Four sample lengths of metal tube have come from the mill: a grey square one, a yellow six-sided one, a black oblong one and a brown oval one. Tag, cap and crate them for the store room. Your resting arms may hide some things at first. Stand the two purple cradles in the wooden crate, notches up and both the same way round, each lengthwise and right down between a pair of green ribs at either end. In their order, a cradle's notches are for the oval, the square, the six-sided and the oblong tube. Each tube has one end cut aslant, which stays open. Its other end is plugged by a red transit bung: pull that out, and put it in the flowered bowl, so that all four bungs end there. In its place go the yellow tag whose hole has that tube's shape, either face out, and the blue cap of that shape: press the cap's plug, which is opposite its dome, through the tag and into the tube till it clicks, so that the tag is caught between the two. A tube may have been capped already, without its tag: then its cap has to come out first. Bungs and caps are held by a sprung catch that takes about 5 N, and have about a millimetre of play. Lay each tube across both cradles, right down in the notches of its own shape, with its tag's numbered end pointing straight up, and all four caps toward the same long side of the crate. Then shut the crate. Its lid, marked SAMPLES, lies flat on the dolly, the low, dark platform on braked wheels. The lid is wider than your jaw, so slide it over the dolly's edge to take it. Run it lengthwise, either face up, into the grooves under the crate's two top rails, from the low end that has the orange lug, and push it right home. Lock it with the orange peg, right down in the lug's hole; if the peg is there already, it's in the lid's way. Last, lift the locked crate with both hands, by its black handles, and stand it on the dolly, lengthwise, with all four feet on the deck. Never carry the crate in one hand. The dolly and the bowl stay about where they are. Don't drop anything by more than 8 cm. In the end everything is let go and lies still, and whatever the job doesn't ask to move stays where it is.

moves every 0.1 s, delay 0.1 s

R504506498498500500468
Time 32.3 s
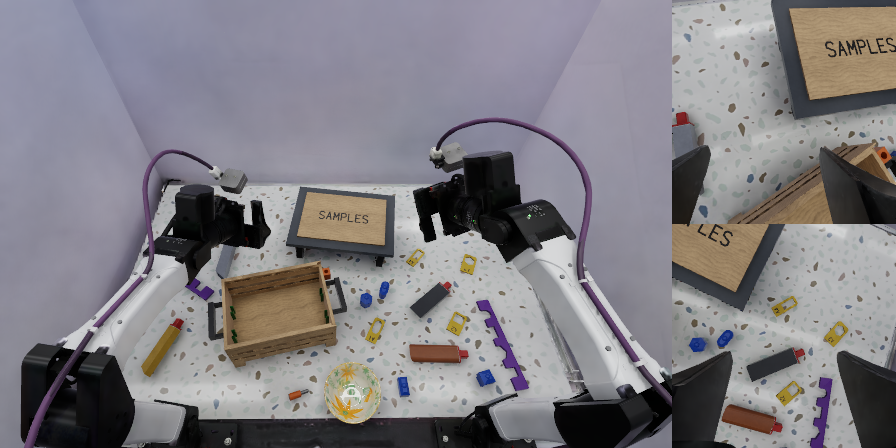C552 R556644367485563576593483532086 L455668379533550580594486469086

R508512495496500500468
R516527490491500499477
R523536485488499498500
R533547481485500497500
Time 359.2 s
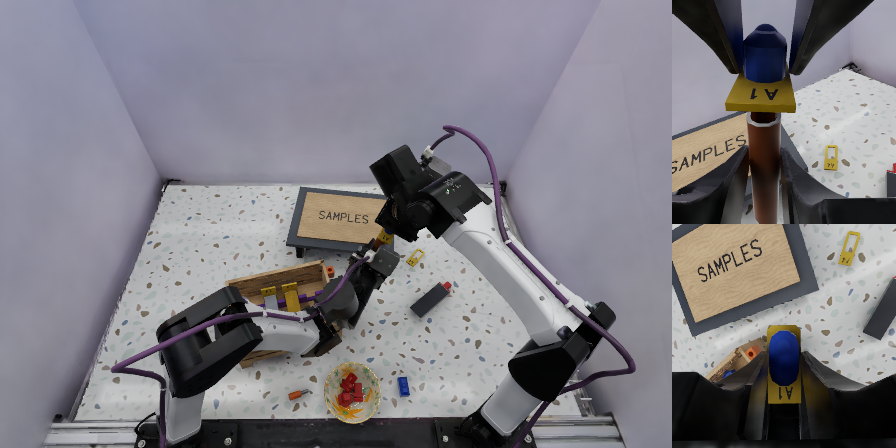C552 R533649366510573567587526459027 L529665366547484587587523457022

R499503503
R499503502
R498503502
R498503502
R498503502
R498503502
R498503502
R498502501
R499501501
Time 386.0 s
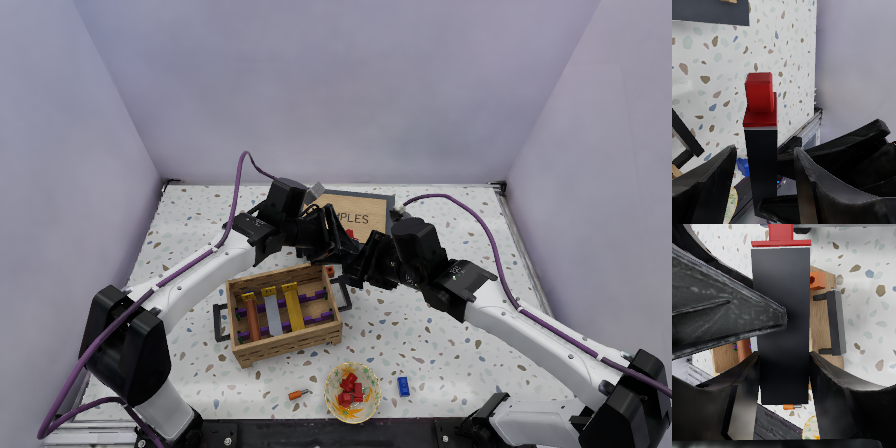C552 R511667349446558561578561511038 L513666358576557531562422492044

hold
hold
hold
L500501499499500501460
L500501499499500501460
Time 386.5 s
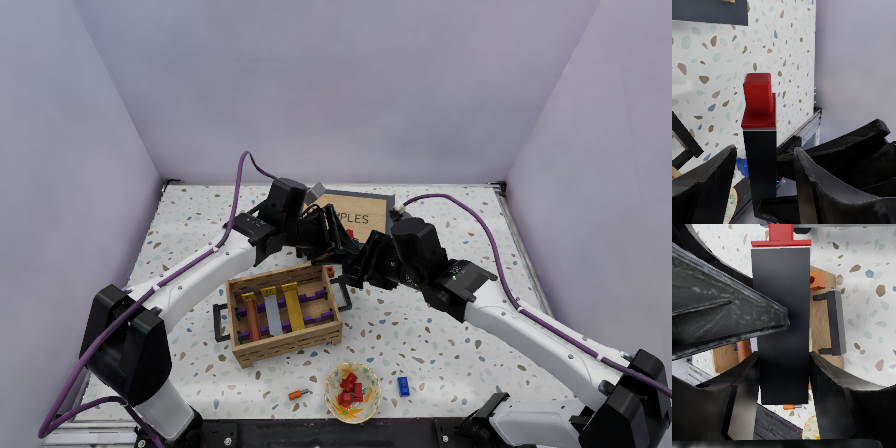C552 R511667349446558561578561511038 L513666357577557531561422491038

L500501500499500501470
L500500499500500501482
L500500499500500500482
L500500499500500500482
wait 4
R499500500500500501521
R499500500500500501521
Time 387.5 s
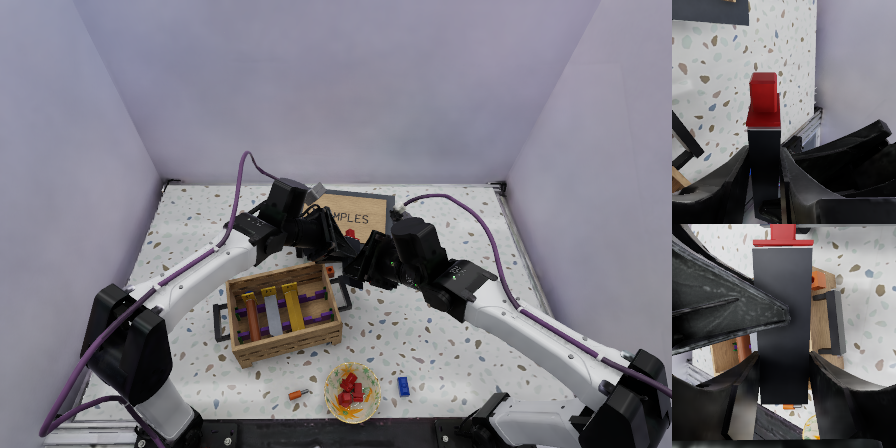C552 R512667349446558561578561511038 L513666358576557531562422492020

R500500500500500500520
hold
R501502499 L497499502
R501502499 L497499502
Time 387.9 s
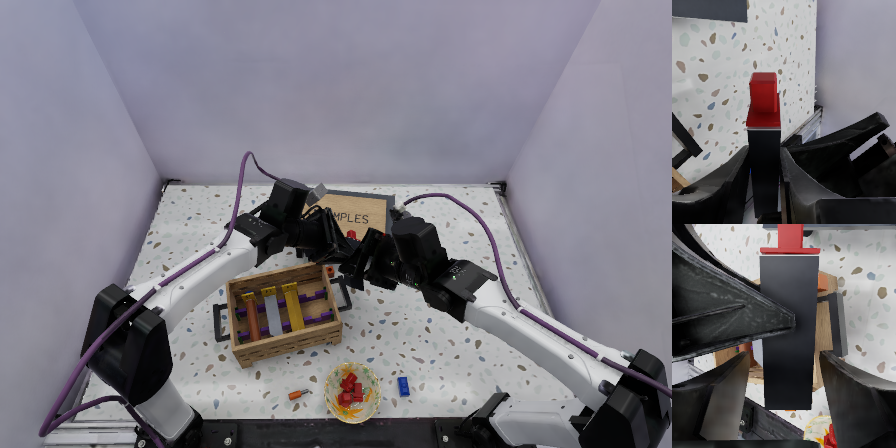C552 R511666349446557562578562512057 L514666357577557530562422491020

R501502499 L498499502
R504501496 L497500504
R507500492498500498500 L496501505
R521500480493503497500 L496502504503503499490
R534500468487506496500 L498503501506506499490
R548494457482512498484 L503502493517517497490
R556491452478517499484 L508502484526527495490
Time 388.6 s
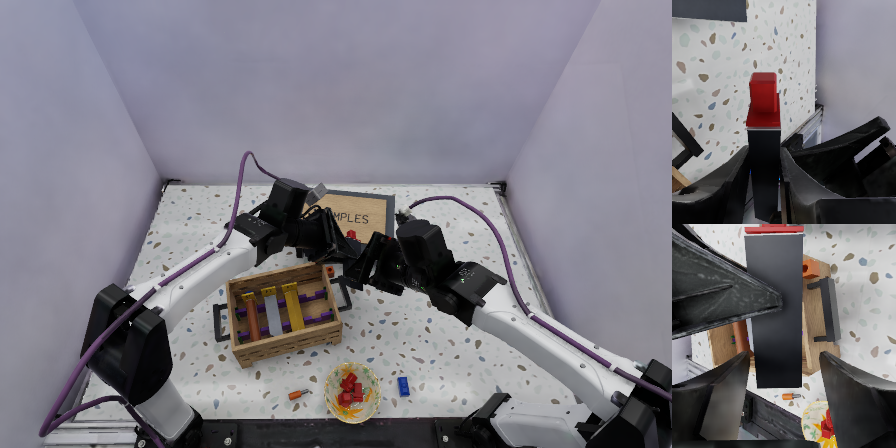C552 R516665344448561560579561507055 L514666357577556529561422488020

R547487464484515501488 L511506468534537494490
R534485477491511502500 L512505456539544493490
R519495487494506501500 L514502447537544493490
R510503492495503499500 L516498442535542492490
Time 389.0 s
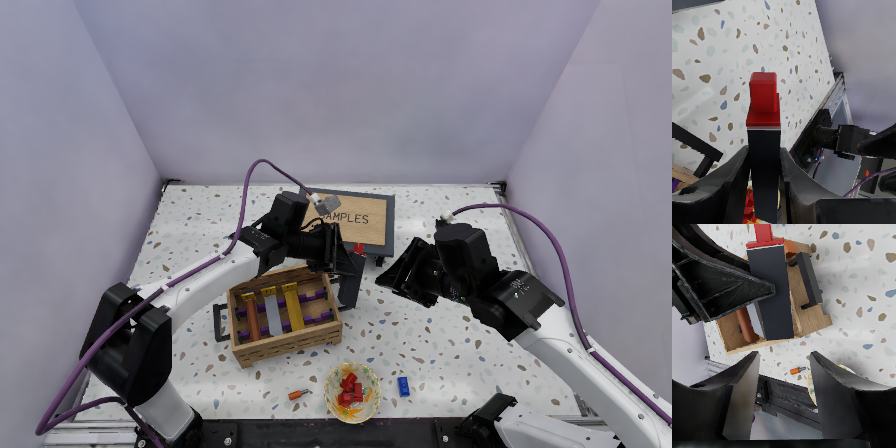C552 R528657336453564561576564491042 L515673349585550517552427455020

R506507494496502499500 L514496448527534492490
R504506495497501499500 L511498455521527493490
R504505496497501499500 L507498468514519495490
R503505496497501499500 L505498477509513496490
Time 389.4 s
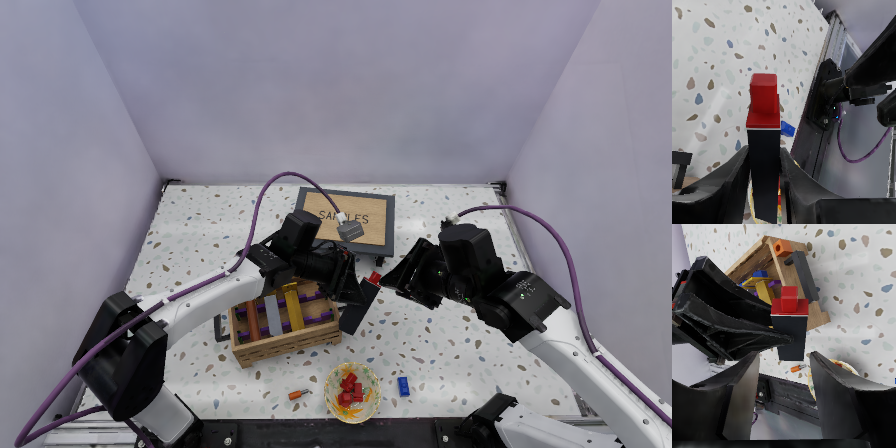C552 R529657335454565561576564488041 L520674335589545499531438427020

R503504497 L502496485506508496490
R503503498 L500495489504506496490
R502502499 L499494491504505496490
L500493492504504496490
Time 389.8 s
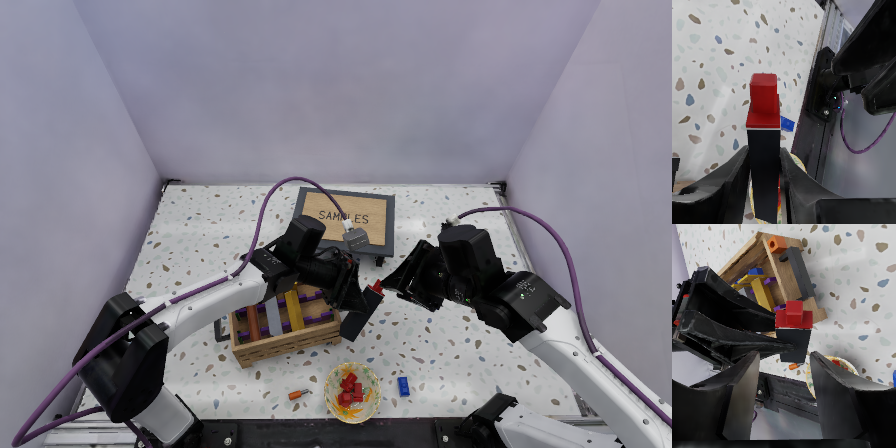C552 R530658335455567560576563486041 L521675332589545495526441424020

L500493492504504496490
L500493492503504497490
L500493493503504497490
L501495495502503498490
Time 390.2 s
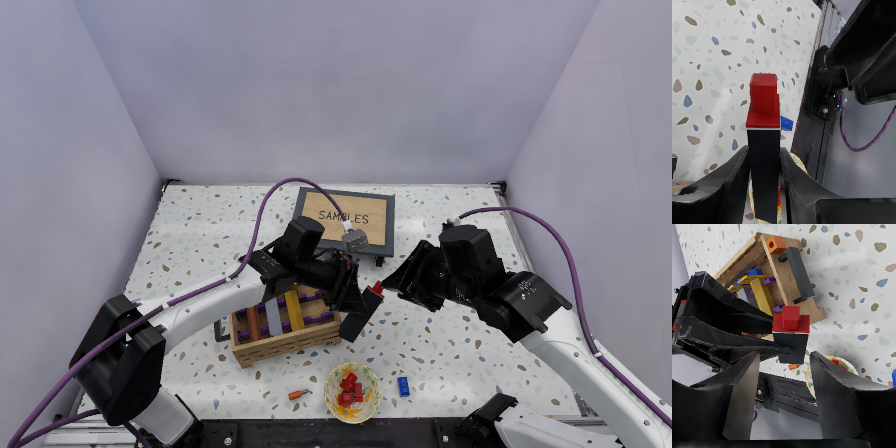C552 R530658334456567560576563486041 L521674331590544495524442422020

L500498498
hold
L499503500
L499503500
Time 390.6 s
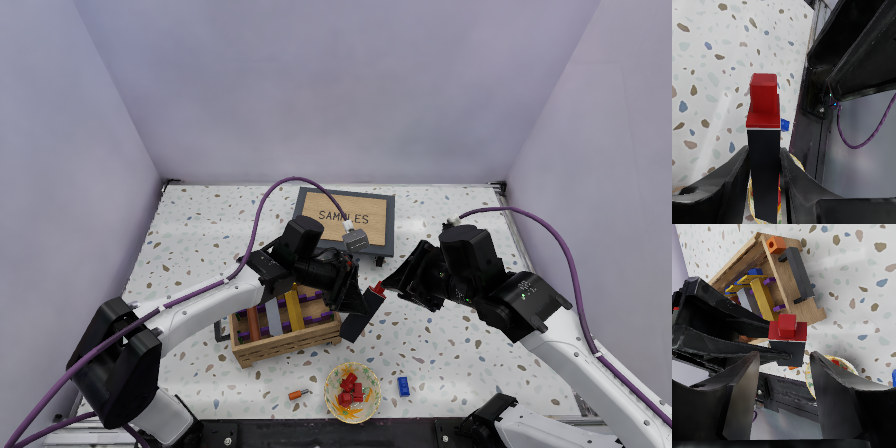C552 R530658335456567560576563486041 L521673330591542493520443420020

L499503500
L500502501
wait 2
R498503501499499499500
R497506502498499498500
R494511505496499497500
R492514508495499496500
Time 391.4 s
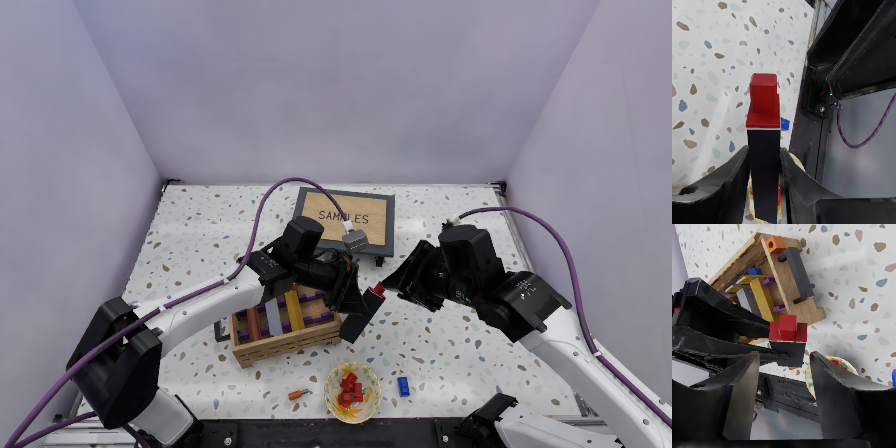C552 R530659335456568559576563485041 L521673330590542493520443420020

R492513508495499496500
R493508508496500497500
R494502507
R493499507499500499500
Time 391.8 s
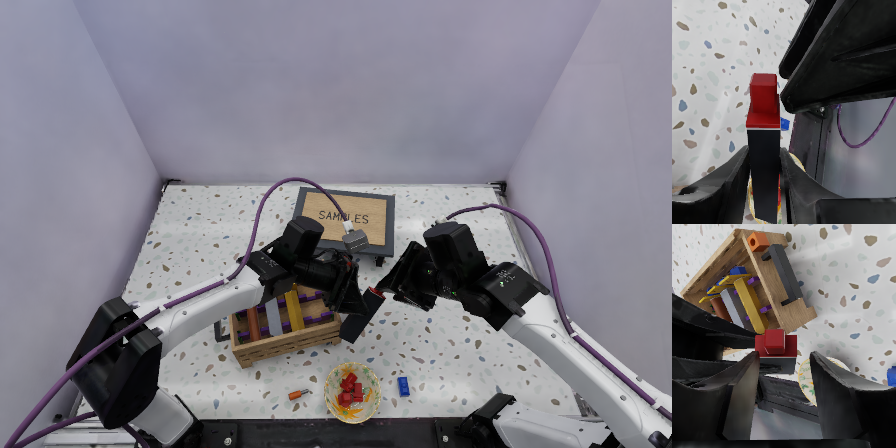C552 R529665337459573554579558481041 L521673330590542493520443420020

R493499507499499499500
R493497507
R494498506499499500500
R494498506499500500500
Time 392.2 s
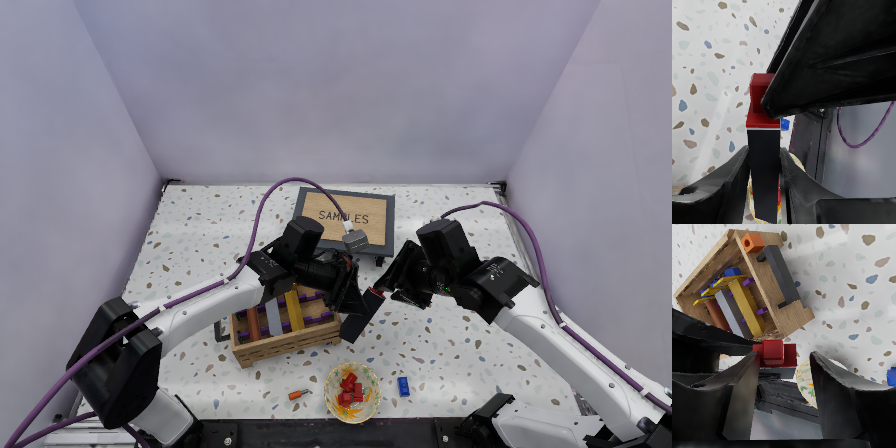C552 R528667338461576552580556480041 L521673330590542493520443420020

R494496505
R495495504
R496494503
R496493503
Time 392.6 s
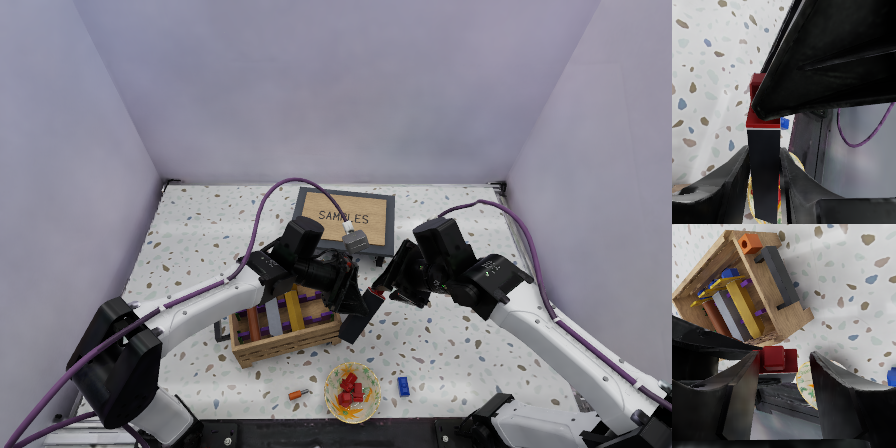C552 R527668339461577551581555479041 L521673329590542493521443421020

R496493503
R496493503
R497495502
R498498500
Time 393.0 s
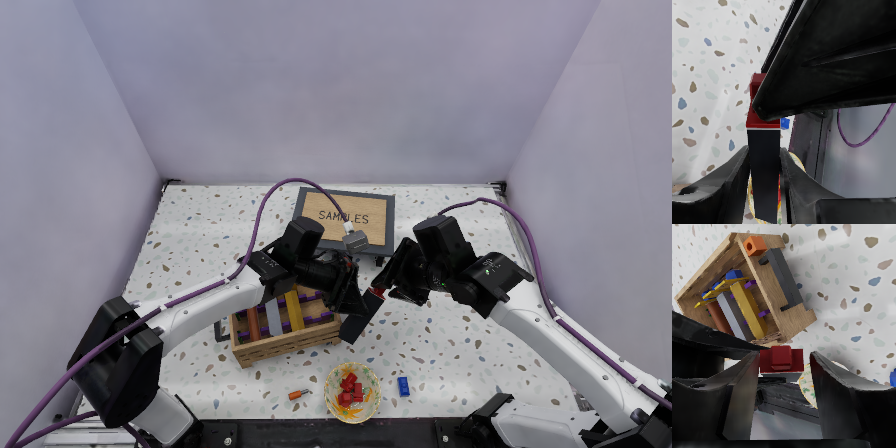C552 R527667339461576552580556479041 L521674330590543493521442421020

hold
hold
L500498501
hold
hold
L500498501
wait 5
R500500500500500500460
R500500500500500500460
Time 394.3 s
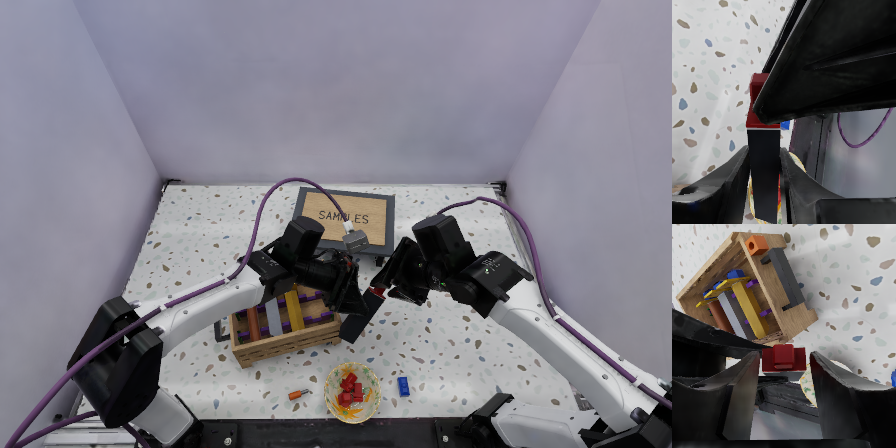C552 R526667339461576552580556479034 L521674330590543493521443421020

R500500500500500500473
R500500500501500500486
R500500500500500500486
R500500500500500500486
R501497503502500500490 L499502498499500501490
R502494506503501500490 L498504496498500502490
R503492508503501500490 L497506495497500502490
R504491510504502500490 L496508494496500503490
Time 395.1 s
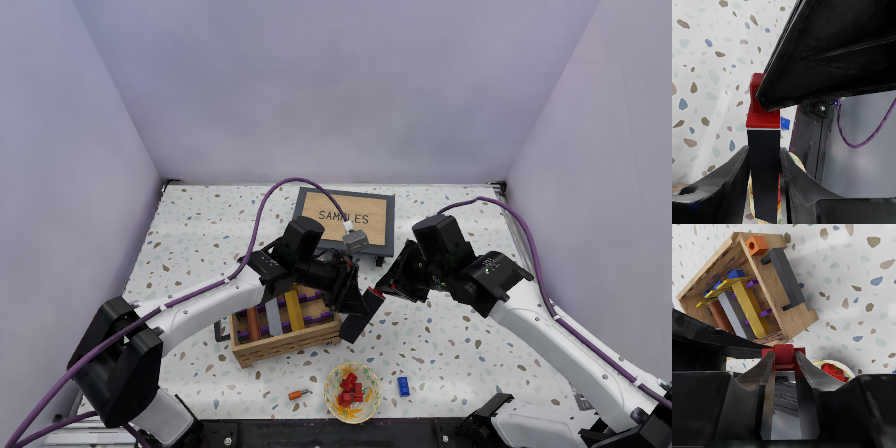C552 R526666339461576552580556479015 L521674330590543493521443421020

R505491511504502500490 L496510493495500503490
R505489512505502501490 L495511491494501504490
R505487514506502501490 L494513490494501505490
R505487514507502501490 L494513489494501505490
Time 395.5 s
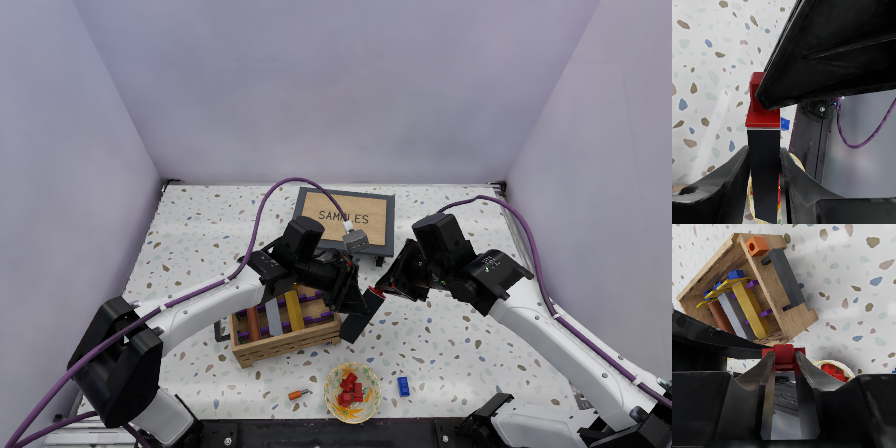C552 R526666340461576552580556479015 L521673330590542493521443421020

R505487515507503501490 L493515489493501505490
R505487514507503501490 L493515488493501505490
R505487514507503501490 L493515488493501505490
R505487514507503501490 L493515488493501505490
R505487514507503501490 L493515488493501505490
R505487514507503501490 L493515489493501505490
R505488514507503501490 L493515489493501505490
R501491509505501501490 L496510492495501503490
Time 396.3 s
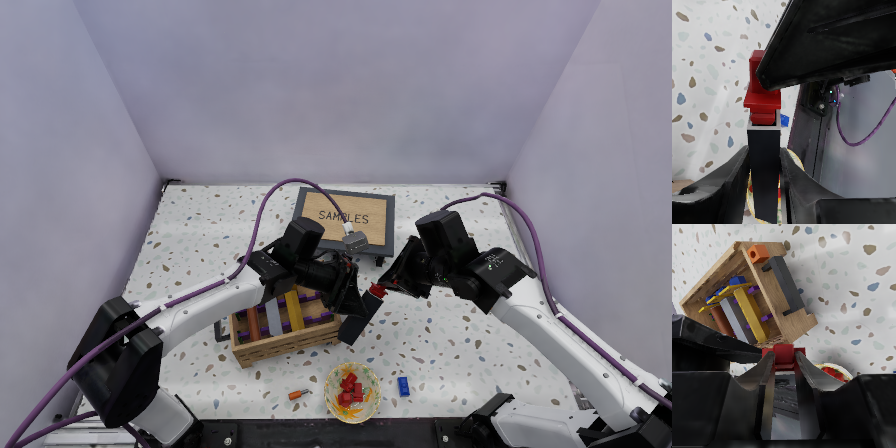C552 R528664342462574555580556479015 L520675328589545492523440423020

L500502497
R499503496 L504497501
R500504495 L504496501502501497490
R500504495 L504496501502501497490
